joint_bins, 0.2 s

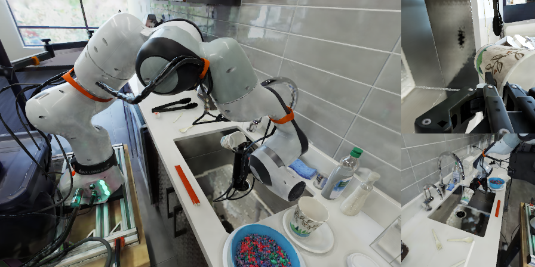R joints -41 47 13 -103 51 97 -53, 535 -46 243, 5 95 -30, 13 29 95, 10. Camera 105 -601 774, 35 76 -55, 92 -39 5

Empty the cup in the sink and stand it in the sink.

125 131 132 124 130 117 122 25
